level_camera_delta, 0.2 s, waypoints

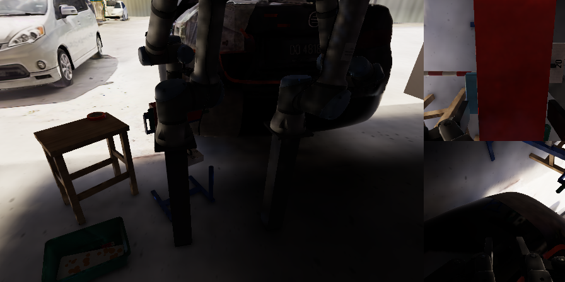R 499 431 1187, -69 59 42, -71 -65 -25, 27. L -182 450 1189, -1 100 2, 57 2 -82, 82. Camera 1096, 0 49 87, 100 0 0

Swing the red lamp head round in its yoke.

R500500500500500500499 L501501499500500500460
